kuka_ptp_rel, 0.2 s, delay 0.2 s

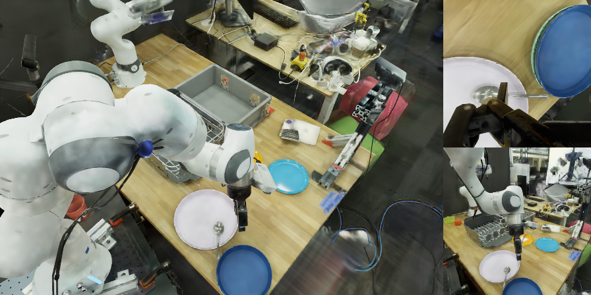R joints -42 23 29 -131 -46 135 -128, 457 -169 143, -18 -33 -93, -46 -81 37, 88. Camera 156 -480 1048, 38 51 -77, 81 -59 0

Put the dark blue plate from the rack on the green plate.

END
